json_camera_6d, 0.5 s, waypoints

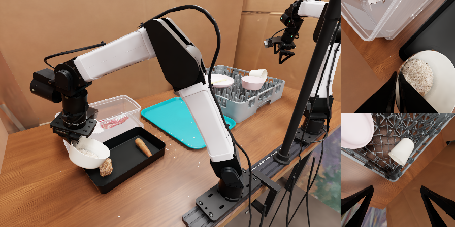R 595 -314 983, 2 66 75, 13 -75 65, 93. L -295 91 549, -31 75 58, 94 31 12, 6. Camera 475, -1 -87 -50
{"right": {"position": [0.595, -0.314, 0.983], "rotation": [-0.991, -0.083, 0.104, 0.131, -0.750, 0.649], "gripper": 0.093}, "left": {"position": [-0.295, 0.091, 0.549], "rotation": [0.090, -0.586, 0.806, 0.945, 0.306, 0.117], "gripper": 0.006}}

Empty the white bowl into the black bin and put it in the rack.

{"right": {"position": [0.595, -0.314, 0.983], "rotation": [-0.991, -0.083, 0.104, 0.131, -0.750, 0.649], "gripper": 0.093}, "left": {"position": [-0.267, 0.076, 0.553], "rotation": [0.068, -0.284, 0.956, 0.816, 0.567, 0.111], "gripper": 0.000}}
